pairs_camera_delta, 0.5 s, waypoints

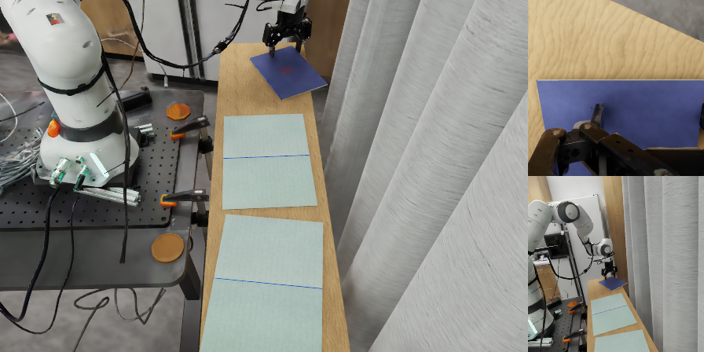R 64 -376 1209, -9 65 76, 90 -26 34, 87. Camera 748, 0 -62 -79

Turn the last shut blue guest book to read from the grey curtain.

position x=-16 y=+5 z=-4 rotation rx=+0.5 ry=-2.8 rz=-4.6 grip=-1
